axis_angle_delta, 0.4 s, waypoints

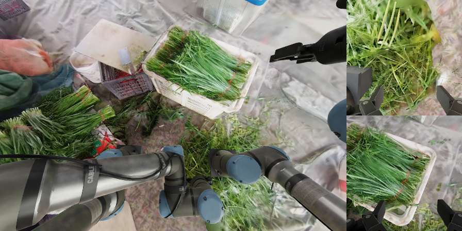R 378 -357 630, 50 2 -86, 0 -100 -2, 87. L -81 -114 243, 0 -1 -100, -14 99 -1, 88. Camera 77 2 942, 28 3 -96, 4 -100 -2

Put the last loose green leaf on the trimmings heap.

left position: 7.8 0.2 -2.4; rotation: 0.00 0.00 1.00 14.8
